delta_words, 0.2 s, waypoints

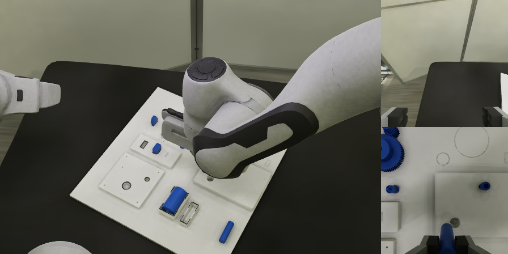R 32 872 583, 2 100 -1, 87 -2 -49, 15. L -359 746 678, 7 71 70, 100 0 -9, 76. Camera 955, 0 79 61, 100 0 0

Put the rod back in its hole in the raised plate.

R right 10 down 5 near 8 tipaway 1 cw 1 tipleft 1 close 15 L right 0 open 2
